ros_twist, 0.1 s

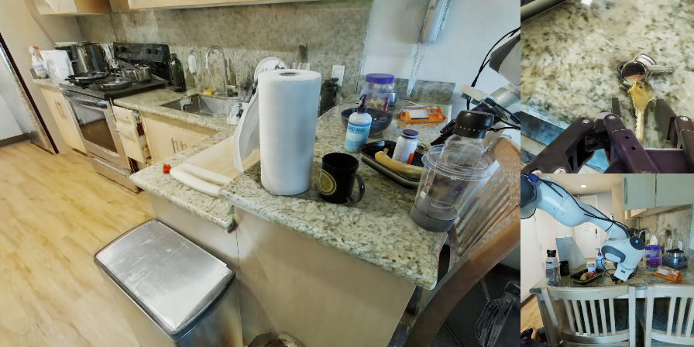R 518 -326 14, 50 42 -76, 64 -77 0, 38. Camera 266 594 381, 69 -51 -52, -60 -80 -2

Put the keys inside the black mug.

twist: {linear: {x: -0.002, y: -0.007, z: 0.001}, angular: {x: 0.00, y: 0.00, z: 0.00}}
gripper: {position: 0.038}
